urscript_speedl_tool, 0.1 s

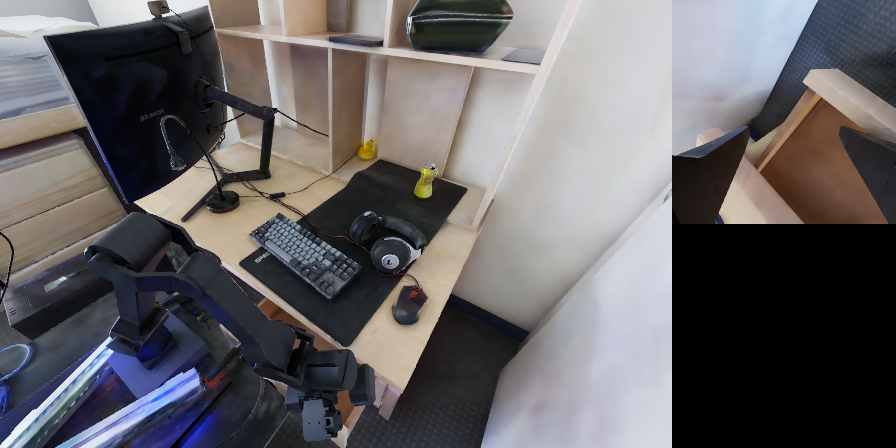R 23 646 191, 51 86 -2, -86 51 5, 84. Camera 618, 0 65 76, 100 0 0

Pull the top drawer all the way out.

speedl(in_tool([0.012, 0.011, 0.000, -0.13, 0.10, 0.16]), a=5)
rq_move(0)
